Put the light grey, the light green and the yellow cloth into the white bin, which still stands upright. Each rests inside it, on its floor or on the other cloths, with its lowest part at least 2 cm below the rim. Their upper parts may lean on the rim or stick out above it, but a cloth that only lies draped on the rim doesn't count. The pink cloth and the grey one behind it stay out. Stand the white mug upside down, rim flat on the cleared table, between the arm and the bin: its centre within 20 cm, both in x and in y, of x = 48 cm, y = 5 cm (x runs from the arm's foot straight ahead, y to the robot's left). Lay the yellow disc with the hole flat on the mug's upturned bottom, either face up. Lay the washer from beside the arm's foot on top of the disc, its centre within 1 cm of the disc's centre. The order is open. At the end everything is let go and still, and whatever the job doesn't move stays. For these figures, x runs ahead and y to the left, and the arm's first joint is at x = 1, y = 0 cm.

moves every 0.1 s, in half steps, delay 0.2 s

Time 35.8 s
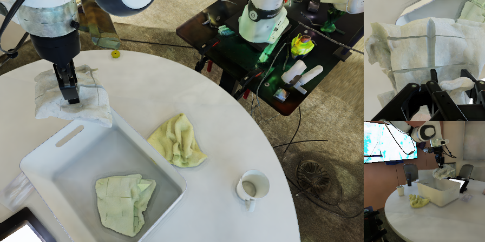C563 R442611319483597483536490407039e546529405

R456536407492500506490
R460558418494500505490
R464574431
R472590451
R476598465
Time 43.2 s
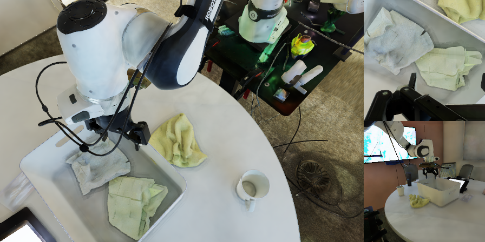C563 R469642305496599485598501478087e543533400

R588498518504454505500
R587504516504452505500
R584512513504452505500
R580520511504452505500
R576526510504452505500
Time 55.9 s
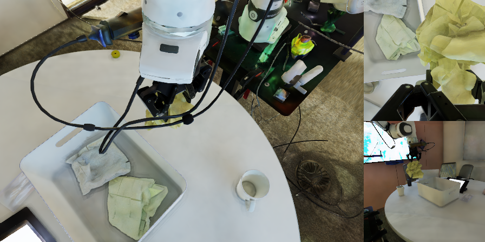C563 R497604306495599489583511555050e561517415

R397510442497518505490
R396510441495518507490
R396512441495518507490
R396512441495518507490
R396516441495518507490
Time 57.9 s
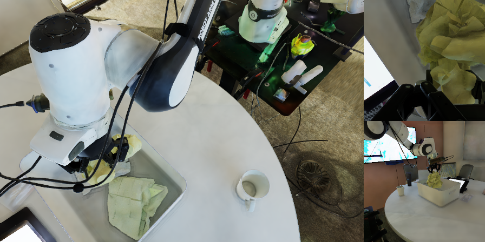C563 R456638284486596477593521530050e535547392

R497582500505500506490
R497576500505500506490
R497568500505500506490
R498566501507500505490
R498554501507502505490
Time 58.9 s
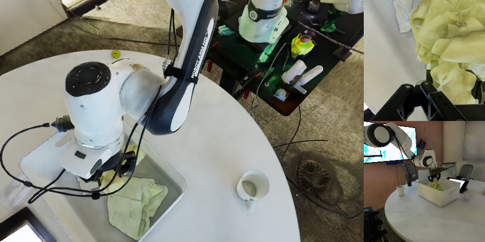C563 R456659285486596477593521530050e532555389

R497540497505500506490
R497540497505500506490
R497538497505500506490
R497532500507500505490
R497526500507500505490
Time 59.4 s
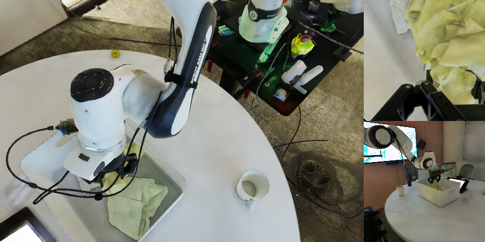C563 R456663285486596477593521530050e532557388

R497522500507500505490
R497520497507500505490
R497520497507500505490
R497520497507500505490
R497518497505500503490
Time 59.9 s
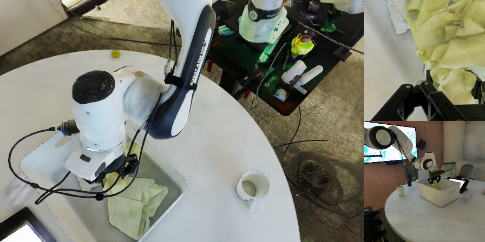C563 R456664285486596477593521530050e531558388

R497512497
R497506497
hold
R497498503
R501496504
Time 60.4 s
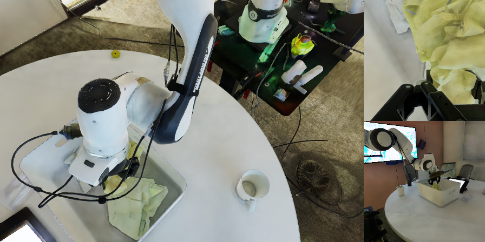C563 R456666284484596479593522530050e532560386

R501498504
R503498503
R503498503
R503498503
hold
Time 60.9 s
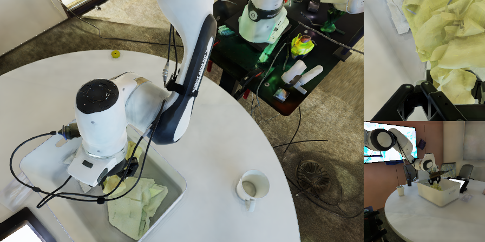C563 R455666284484597479593522530050e532560386

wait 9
R504498502
R504500502
R504500502
R504500502
hold
hold
hold
hold
hold
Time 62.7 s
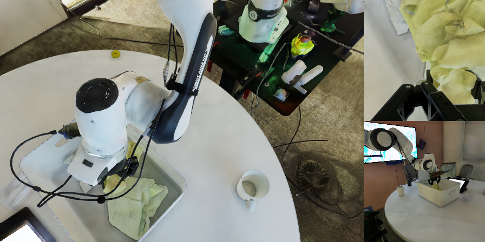C563 R456666285484597479593521530049e532559386

hold
hold
R499500498498500501538
R499500498498500501538
R499500498498500501538
R499500498500500503529
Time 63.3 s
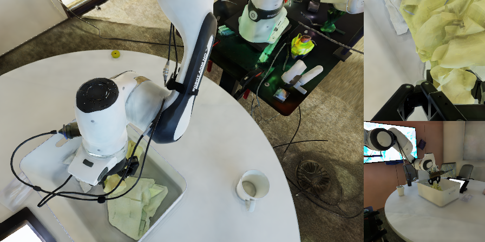C563 R456666285484597480593521530058e532559387

R497502500500500503520
R497502500500500503510
R497500500
R497500500
hold
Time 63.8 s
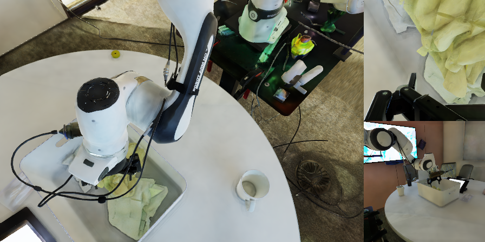C563 R456666285484597479593522530088e532559387

hold
hold
hold
hold
R504476499500512497500
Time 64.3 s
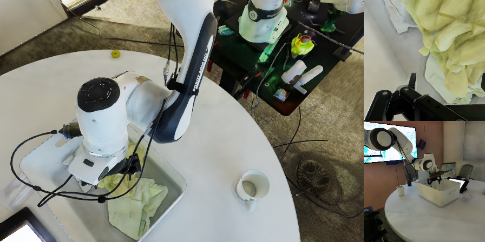C563 R455666285484596479593522531088e532559387

R507452499502524496500
R514424501504538492500
R524406504504548489500
R534404506504554486500
R541410505503556485500
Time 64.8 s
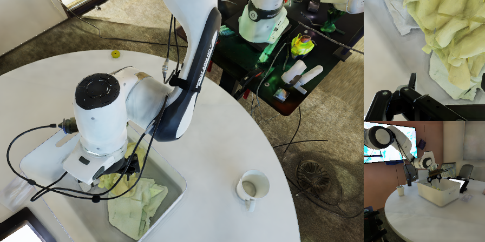C563 R456658285481597482596522517088e535555386

R553426508503556485500
R562440508503558485500
R576458510503558485500
R587470513504558483500
R598484517504556483500
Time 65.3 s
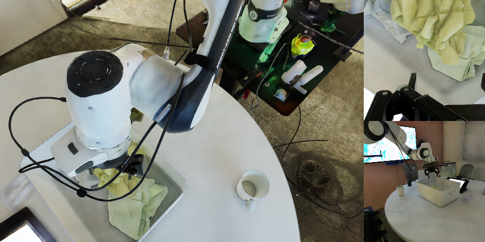C563 R463642285482598489597516483088e542547387

R605492519504554483500
R609498521503554485500
R612502521503554485500
R613502523503552485500
R614502522503552485500
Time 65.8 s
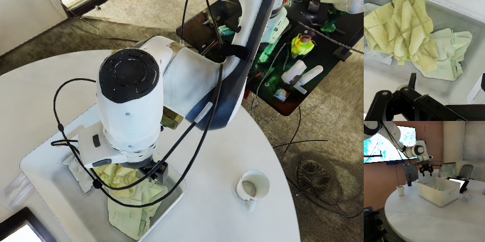C563 R479640287486599496587511452088e550541387

R613502523504552486500
R612504521504552486500
R612508521504552486500
R610512520503552485500
R595512517502550477500
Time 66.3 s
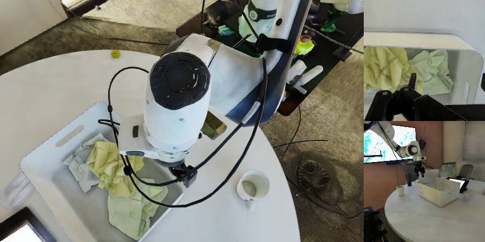C563 R497641290491600500568507427088e557535389

R577510514498548470500
R561508511497548466500
R553508508495546463500
R552508506495546463500
R554508502494546461500
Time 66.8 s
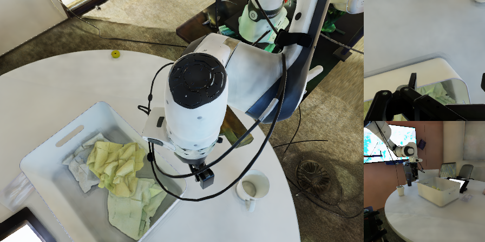C563 R510644292505600500543497410088e560533391

R558508501494544461500
R561508498492544460500
R560508497492544460500
R559508495491544461500
R556508495491544461500
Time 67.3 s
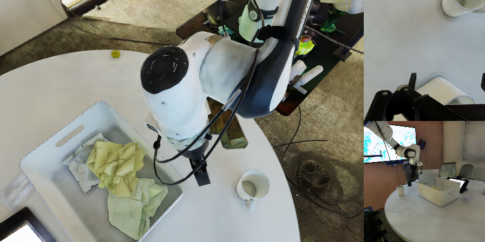C563 R518647294525596491514487402088e558532392

R555508494490546464500
R553506492490546464500
R552506490490546464500
R552504490490546464500
R550504492490546464500
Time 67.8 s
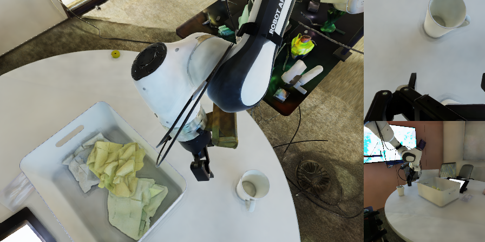C563 R526651295540589478483483403088e556531395

R549504490490546464500
R549504490490546464500
R546502490490546464500
R544502490489546465500
R541502489489546465500
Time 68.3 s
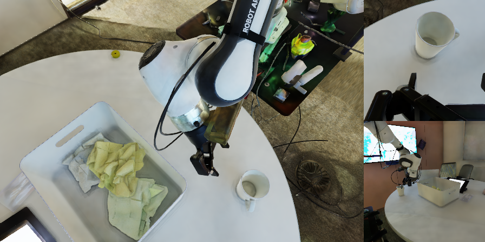C563 R533655296549578461453486413088e555529397

R538504489487544466500
R535506489487544466500
R533506486487544466500
R535514486488536473500
R534520485489528478500
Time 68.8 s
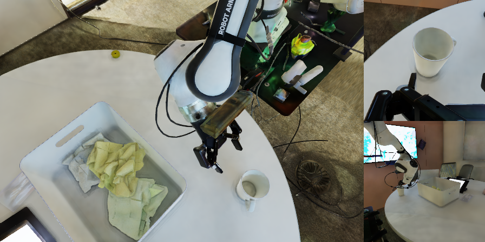C563 R540659296550565443428496431088e554529398

R530518483491518486500
R522520479492510491500
R515520474493506495500
R511520473492504496500
R508520472492502496500
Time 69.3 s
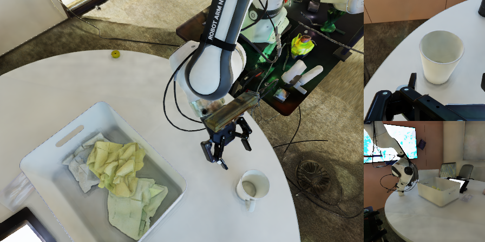C563 R546663299548560436420501440088e554529398

R507518471493502498500
R507516471493502498500
R507514468493502498500
R507514468493502498500
R503508466493502498500
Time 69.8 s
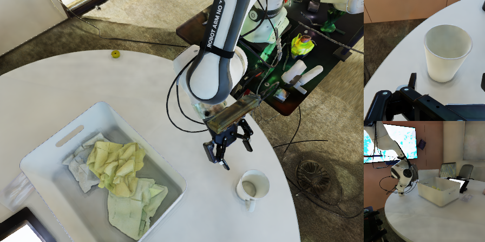C563 R548667299548560436420501440088e553531396

R500504466493502498500
R499500464492504496500
R498498463492504496500
R498498463492502496500
R497498466493502498500
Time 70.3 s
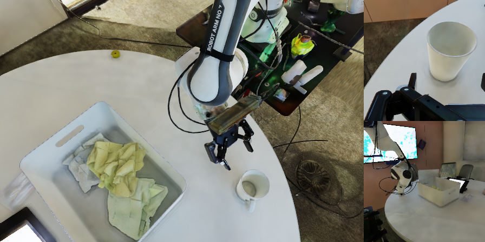C563 R548669300548560436420501440088e552532395

R497498469493502498500
R496500477
R497500487
R496500495
hold
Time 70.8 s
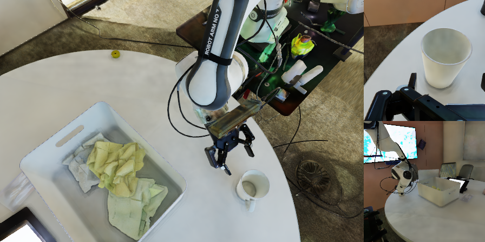C563 R548668295548558434419500441088e551533394

hold
R503496503
R504496502
R504496502
R503496503
R503498503
R503498503
R503498503
R503498503
R503498503
R503498503
R503498503
R503498503
R503498503
R512504490
R521512475
R531524459
R533534449
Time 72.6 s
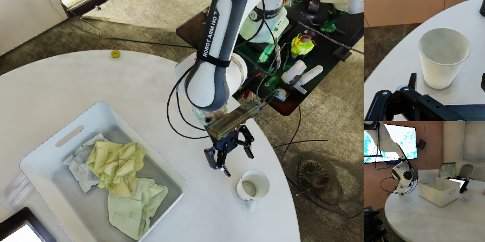C563 R549669294549557434419500441088e551534393

R524540451
R517542452
R510542455
R507538458
R502532465
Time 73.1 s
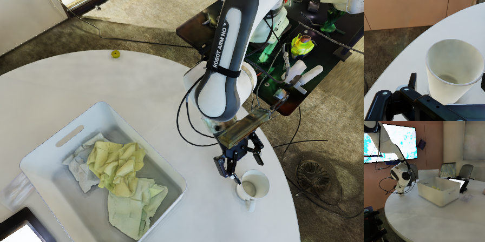C563 R556671289550556434420501440088e552537390

R504530468
R504528471
R507528471
R507528471
R508528470
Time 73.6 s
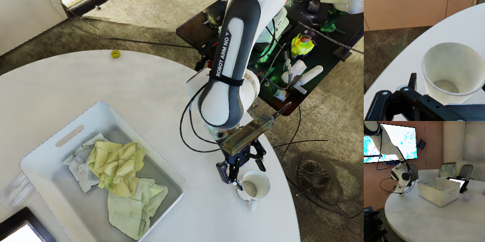C563 R557672285550556434420500440088e552539388

R505528472
R504526476
R500524482
R498524486
R497522487
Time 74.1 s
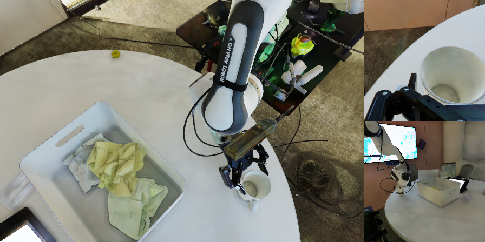C563 R559673283550556434420500440088e552541386

R497520487
R497514490
R496506493
R496500498
R497496500
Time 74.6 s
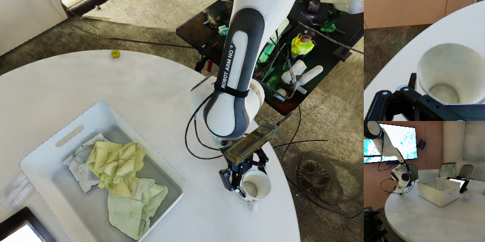C563 R559676281548557434419500441088e552542385

R498496501
R500496503
R500496503
R500496503
R500496503
R500496503
R500496503
R500496503
R500496503
R501496504
R500496503
R501496504
R501496504
R501498504
R501498504
